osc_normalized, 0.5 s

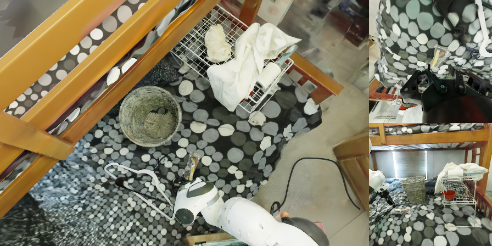R 383 279 105, 44 -12 -89, 18 98 -4, 61. Camera 310 311 1411, 25 -2 -97, -8 -100 0

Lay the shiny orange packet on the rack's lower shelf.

[-0.033, 0.038, -0.022, 0.023, -0.064, -0.247, -0.86]
